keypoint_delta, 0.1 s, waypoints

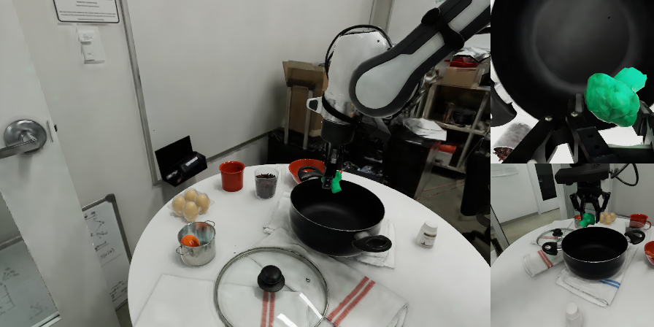R 206 365 612, -3 100 2, -27 1 -96, 43. Camera 542, 0 46 89, 100 0 0

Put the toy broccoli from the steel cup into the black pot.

R545569505482500462503499539
